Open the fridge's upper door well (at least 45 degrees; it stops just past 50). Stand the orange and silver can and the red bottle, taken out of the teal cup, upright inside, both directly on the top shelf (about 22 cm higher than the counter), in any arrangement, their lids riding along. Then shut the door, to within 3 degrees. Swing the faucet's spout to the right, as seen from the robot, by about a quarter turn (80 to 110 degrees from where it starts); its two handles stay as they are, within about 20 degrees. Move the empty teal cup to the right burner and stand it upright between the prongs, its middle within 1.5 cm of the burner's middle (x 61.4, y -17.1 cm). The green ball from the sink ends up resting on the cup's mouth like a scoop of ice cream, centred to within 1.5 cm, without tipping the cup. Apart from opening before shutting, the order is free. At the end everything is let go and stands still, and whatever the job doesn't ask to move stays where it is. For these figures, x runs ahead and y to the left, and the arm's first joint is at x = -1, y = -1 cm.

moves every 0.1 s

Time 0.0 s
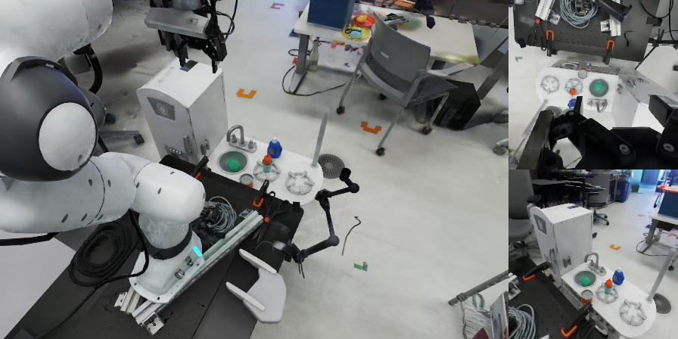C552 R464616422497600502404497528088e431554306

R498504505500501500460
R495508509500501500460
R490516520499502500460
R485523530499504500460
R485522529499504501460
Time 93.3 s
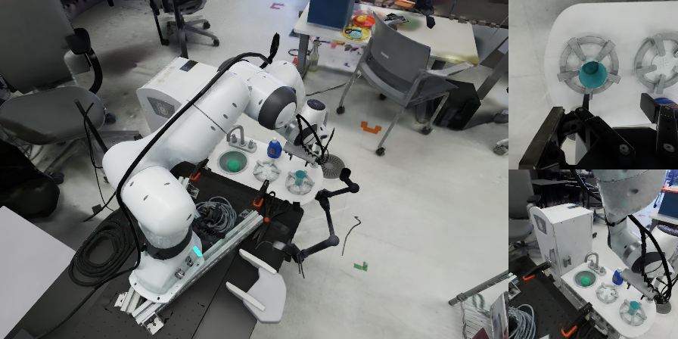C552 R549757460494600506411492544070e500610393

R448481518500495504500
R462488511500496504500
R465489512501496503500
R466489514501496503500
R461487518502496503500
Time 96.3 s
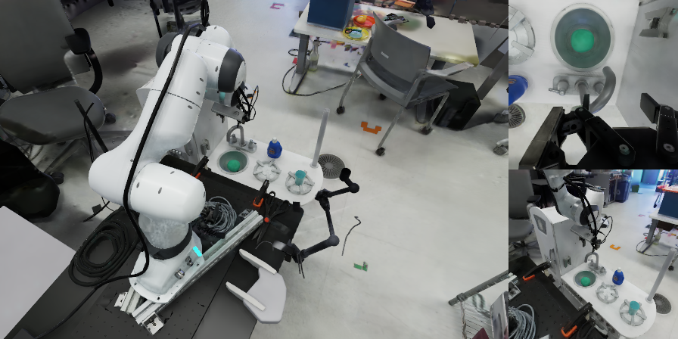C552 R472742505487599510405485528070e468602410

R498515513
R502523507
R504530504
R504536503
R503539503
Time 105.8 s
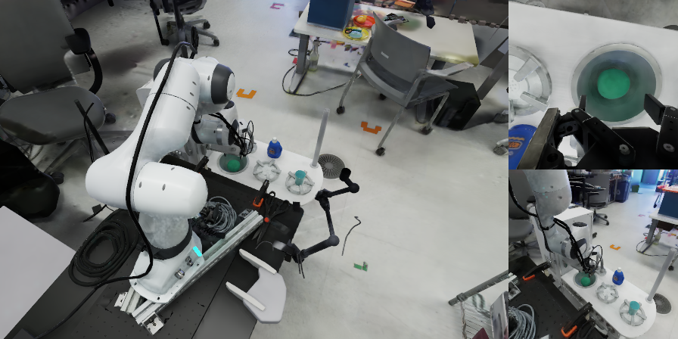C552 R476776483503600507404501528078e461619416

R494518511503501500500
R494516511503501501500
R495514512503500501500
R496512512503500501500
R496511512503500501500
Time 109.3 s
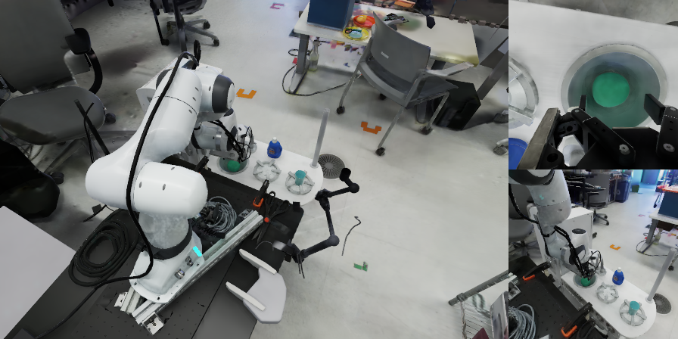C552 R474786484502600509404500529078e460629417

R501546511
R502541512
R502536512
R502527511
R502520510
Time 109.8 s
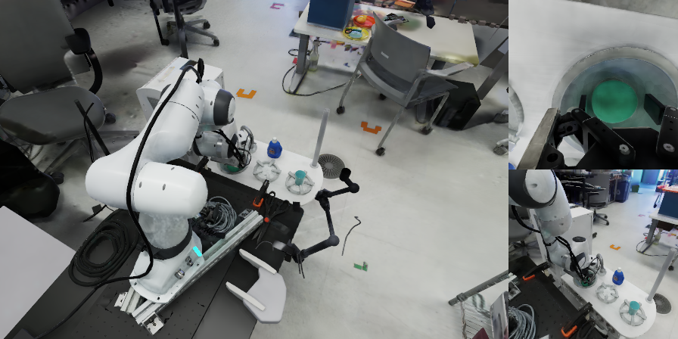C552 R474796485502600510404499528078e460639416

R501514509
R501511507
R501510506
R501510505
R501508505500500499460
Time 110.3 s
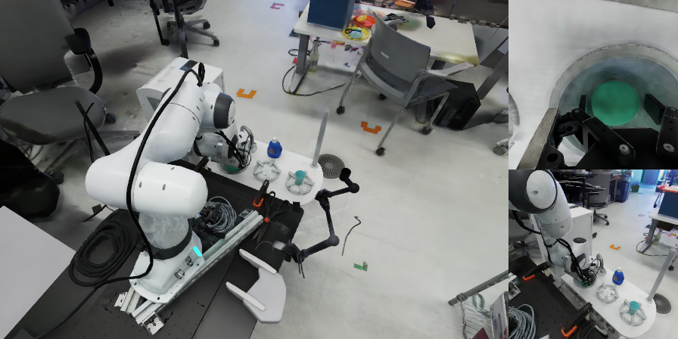C552 R474798486502600509404499529076e460642416

R501506506500500499460
R501503505501500499460
R500500504500500499460
R500499502500500499460
R500498500500500499460
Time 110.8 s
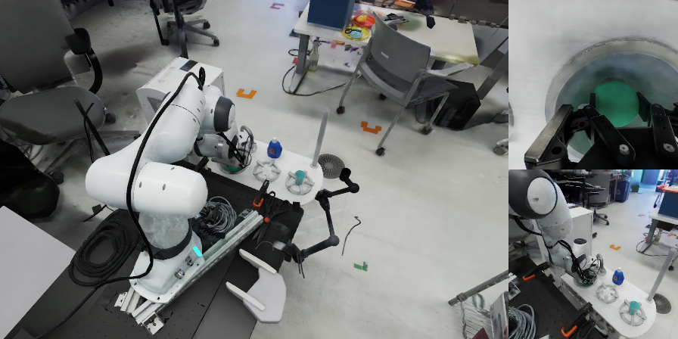C552 R474799488502599510404499529055e460644415

R500498499500500499460
hold
R500499498
R501499498
R501499498
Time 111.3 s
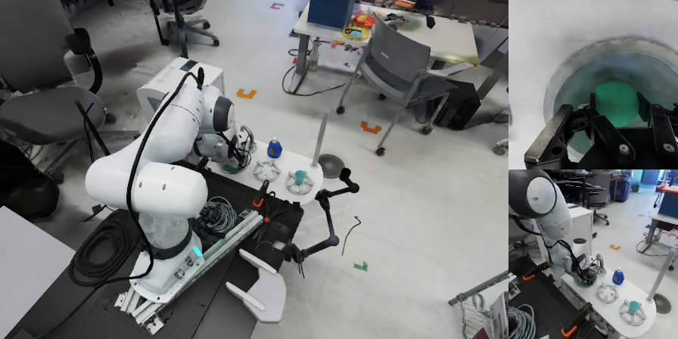C552 R474799488503599510404500528055e459644415

R501494498
R501490497
R500479496
R499468495
R498454493
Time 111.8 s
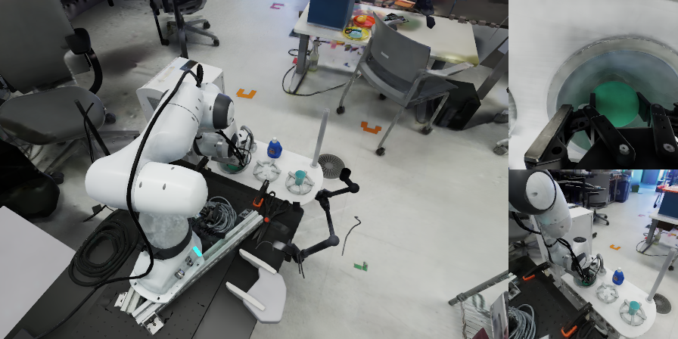C552 R474796488503599510404500528055e459641416

R498443491
R497441489
R497443487
R496453486
R496463486
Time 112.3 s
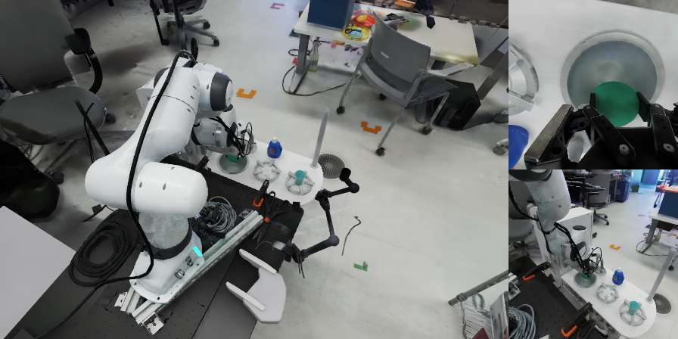C552 R474780488503599510404500528055e459626417

R496476487
R497485489
R497490491
R498492494
R498492496
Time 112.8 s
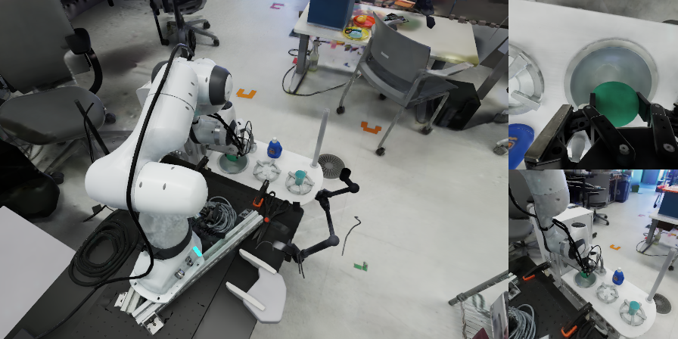C552 R474777485503600509404500528055e459621417

R498493497
R499494499
R499496499
hold
hold
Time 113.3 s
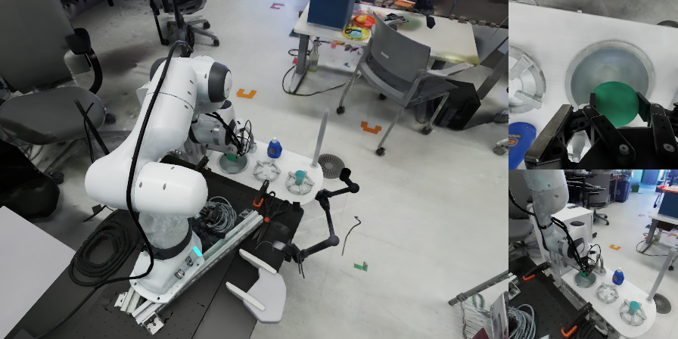C552 R473775485503599510404500529055e459618416

hold
R500502501
R500502502
R500502502
R500502502
R500502502
R500502502
R501502502
R501502502
R501502502
R501502502
R501502502
R501502502
R501502501
hold
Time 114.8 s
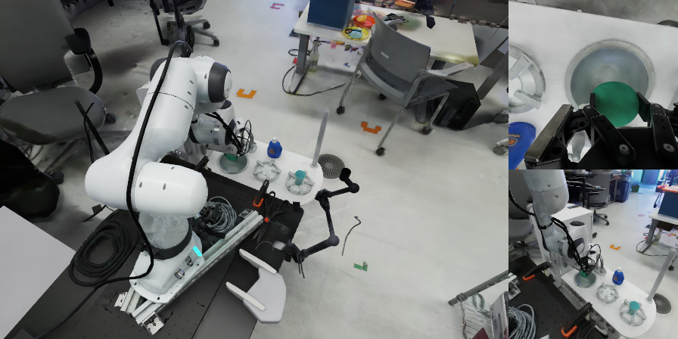C552 R473775485503599510404500529055e459618416

hold
hold
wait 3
R502493499
R504487499
R511475496
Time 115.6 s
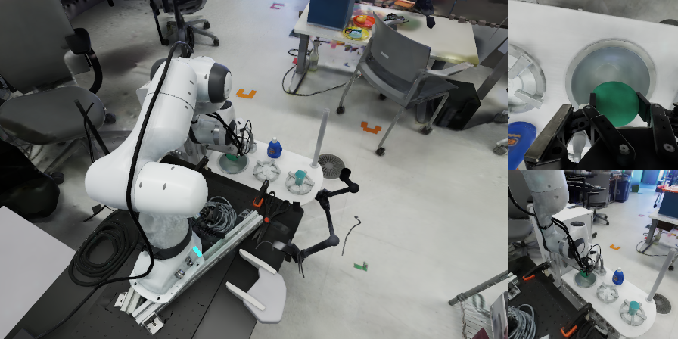C552 R474775485504599510404501529055e459618416

R518463493
R531453485
R542448476
R545453469498498502490
R544461465497498502490
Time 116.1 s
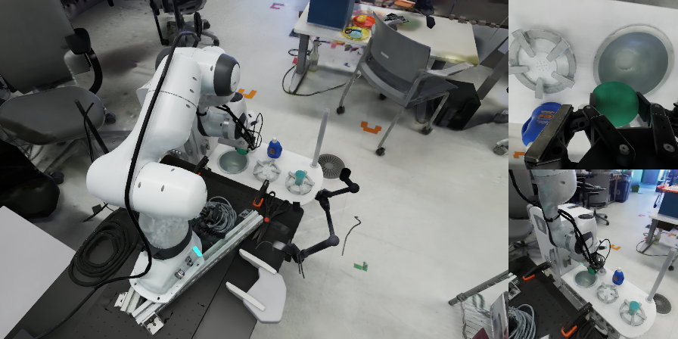C552 R489763484506599512405502531055e466609413

R537469465497497503490
R520478471497497503490
R518480473497497503490
R519481474497497503490
R526479473497497503490
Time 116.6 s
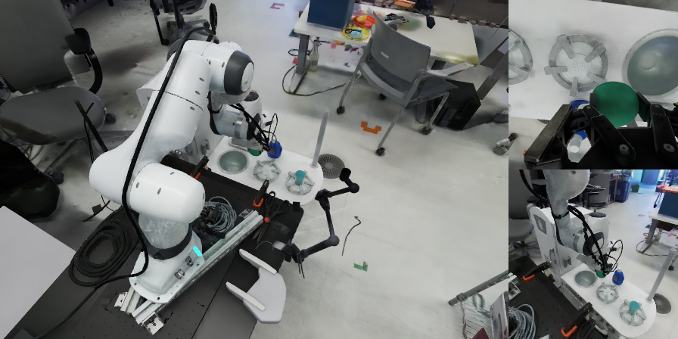C552 R503758477506599512405502531055e475603408

R520481477497497503490
R523482476498497503490
R525484475498497503490
R528485473498497503490
R520487477498497503490
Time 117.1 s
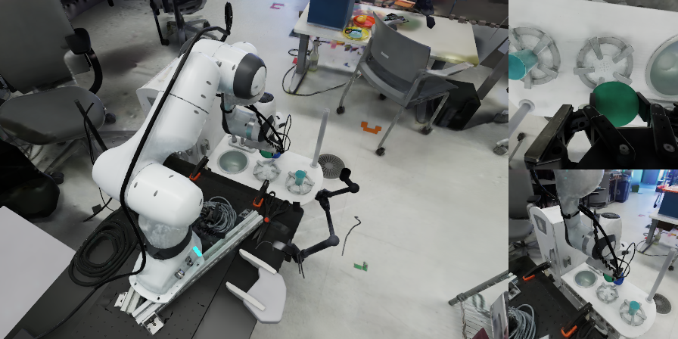C552 R517755471506599511405502531055e482601403

R522488477498497503490
R524490477498497503490
R528491476498496503490
R522491480498497503490
R525492481498497503490
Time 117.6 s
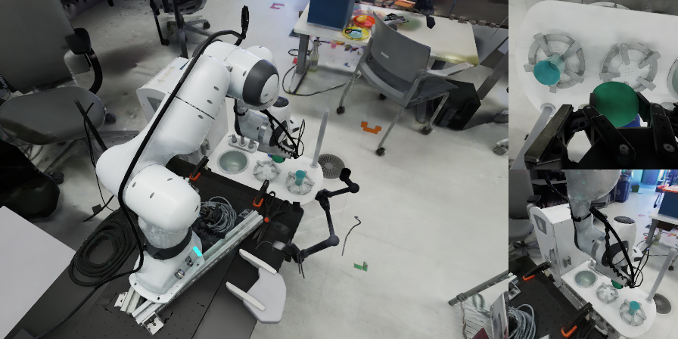C552 R529754463506599511405502531055e490601398

R528492483499497503490
R532493482499497503490
R525494486499497503490
R527497485499497503490
R529499486499496503490
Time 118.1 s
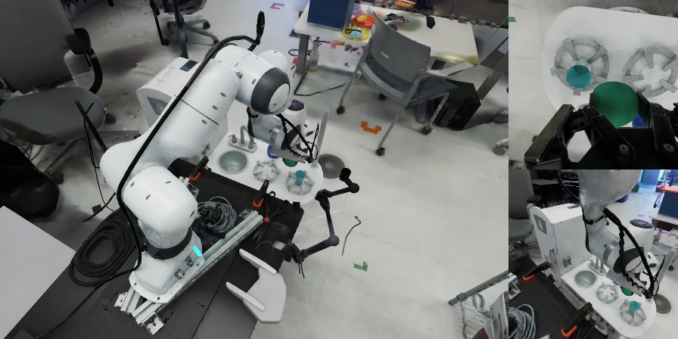C552 R542753457505599510405502531055e496601393

R527501487499496503490
R528505488499497503490
R526508489500497503490
R516508494500497503490
R509508497500497502490
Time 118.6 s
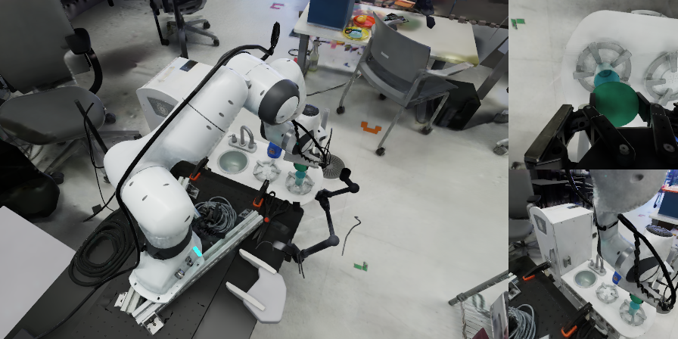C552 R553755451505599510405502531055e502604389

R503507500500497502490
R499505502500497502490
R498503502500497502490
R498503502500497502490
R498504502500497502490
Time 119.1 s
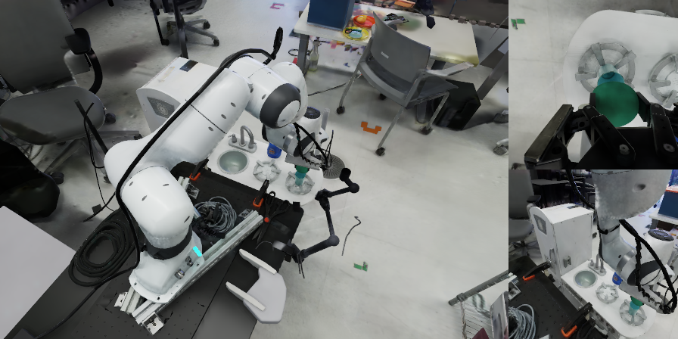C552 R554757451505599510405502531055e503606389

R497507502500497502490
R497510501500497502490
R497513501500497502490
R498513502500497502490
R499512503500497502490
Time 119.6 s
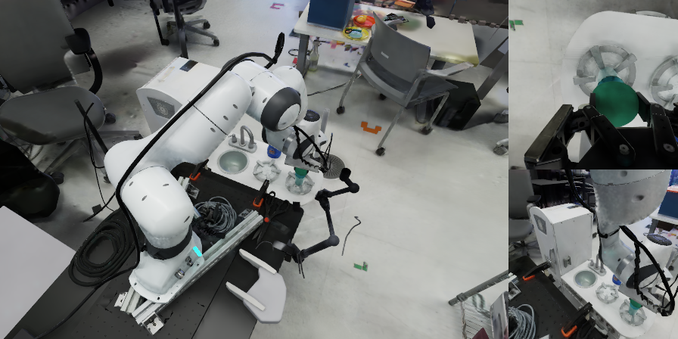C552 R554761451504599509405501531055e503609389

R499511503501497501490
R499510503501497501490
R499509503501497501490
R500507503501497501490
R500505503501497501490
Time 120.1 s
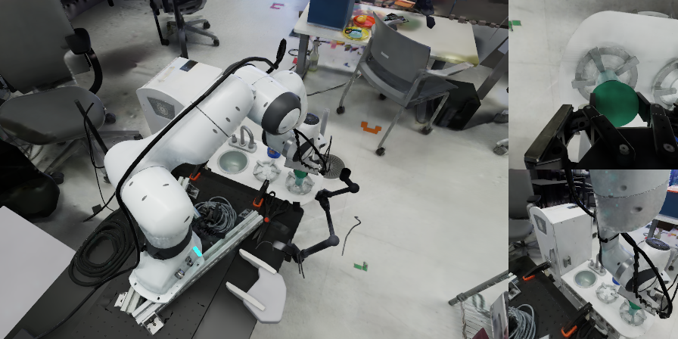C552 R553764451504600509405501531055e504612390

R500503503501497501490
R500501503
R499501503
R499500502
R499500502
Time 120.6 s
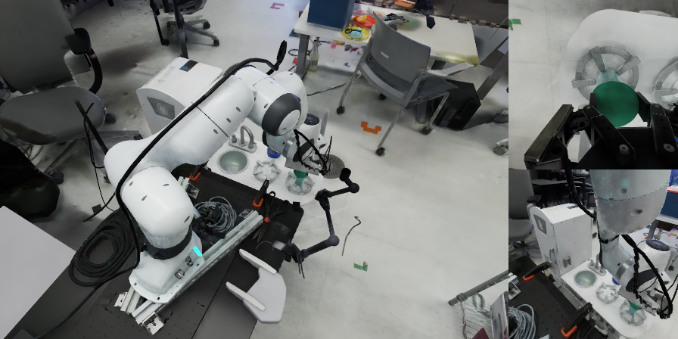C552 R554765451504600509405501530055e504613390

R499500502
hold
hold
hold
hold
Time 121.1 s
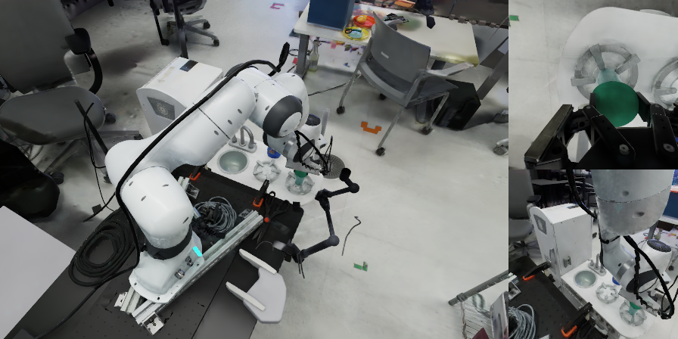C552 R554765452503599510404500528055e505613389

hold
hold
hold
hold
R499500499500500500529
R499500499500500500529
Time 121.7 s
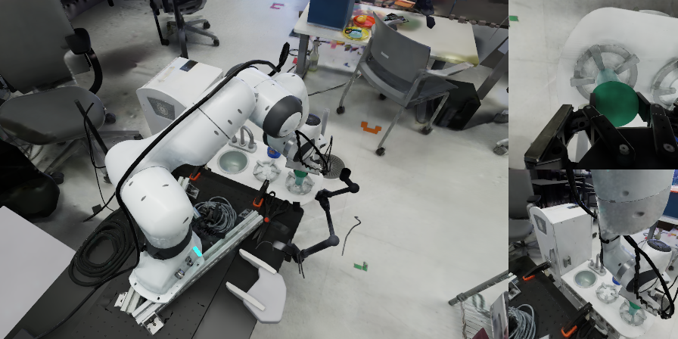C552 R554765452503599510404500528058e505613389

R499500499500500500529
R500500500500500500522
R500499500500500500512
hold
hold
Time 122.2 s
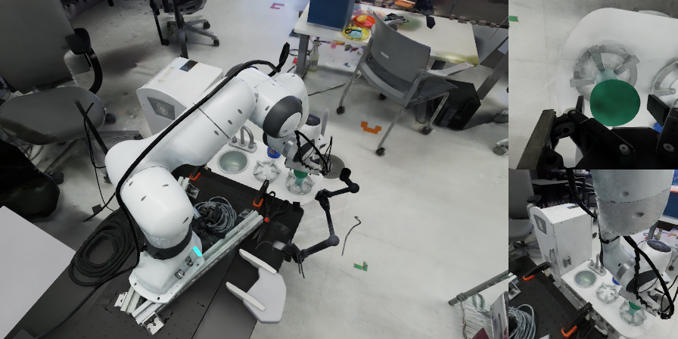C552 R554765452502599510404500528084e505613389

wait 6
R500496500
R500492500
R500483500
R500475499
R497463496
R493455493
R486446487
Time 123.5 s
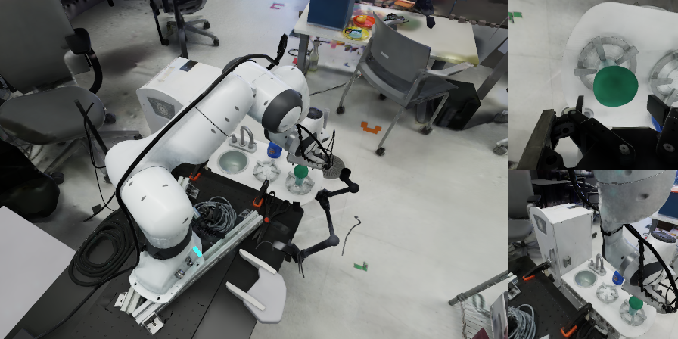C552 R555756454504599511404500528084e504607388

R481441482
R477443478
R474446475
R475457476
R477466478
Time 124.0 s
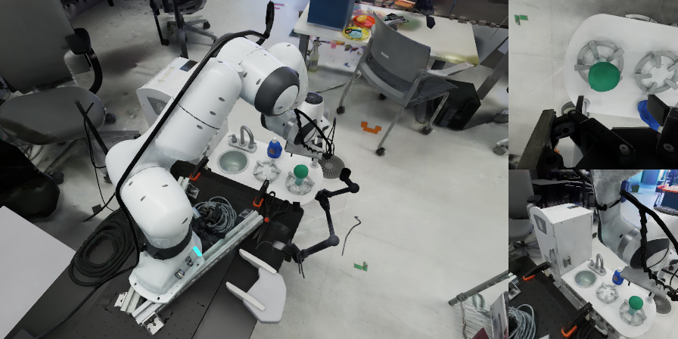C552 R551739450503599511404501527084e499591384

R482479482
R487488486
R490494489
R492496492
R494496494
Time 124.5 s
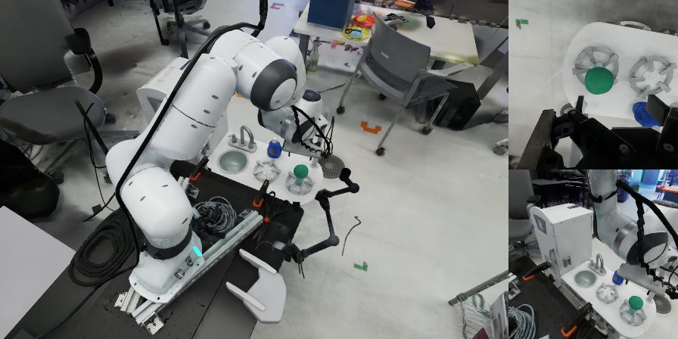C552 R549736448503599510404500526084e498587382

R495496495
R496495496
R497496497
R497497499
R498499500
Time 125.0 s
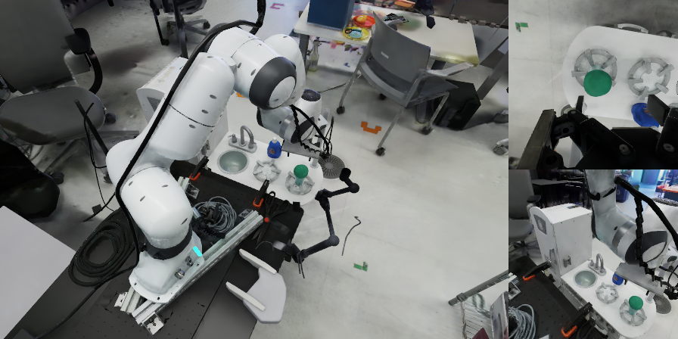C552 R547735446502600509404500528084e497585381

hold
hold
R501501502
R502501502
R502501502
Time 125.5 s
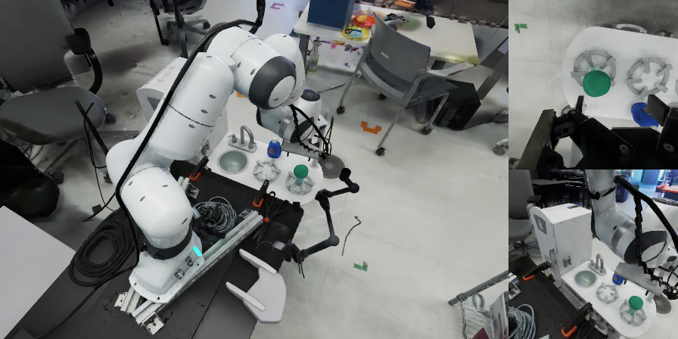C552 R547735446502599510404499529084e497585381

R502501502
R502501502
R502501502
R502501502
R501501502
R501501501
R501501501
R501502501
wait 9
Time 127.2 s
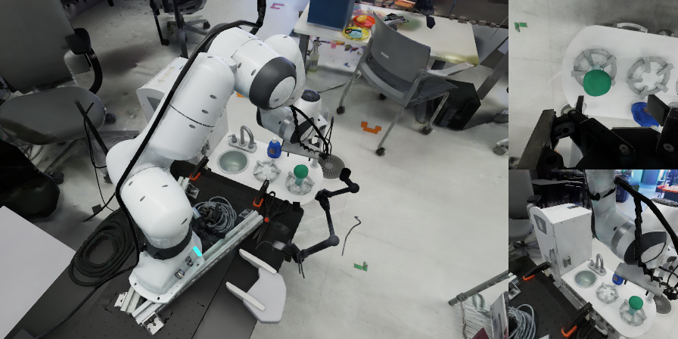C552 R547735446502599510404499528084e497585381

hold
hold
hold
